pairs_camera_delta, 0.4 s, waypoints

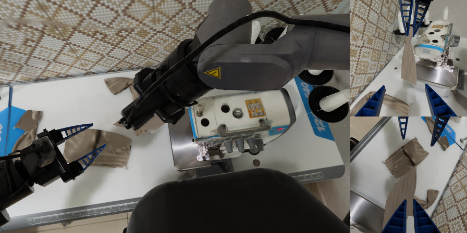R -75 -19 535, -52 31 79, -64 -75 -13, 9. L -191 50 546, 76 -46 45, 57 81 -15, 56. Camera 846, 0 -33 -94

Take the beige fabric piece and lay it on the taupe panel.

R: position x=+0 y=+0 z=+0 grip=-9 | L: position x=+9 y=-6 z=+6 grip=-1
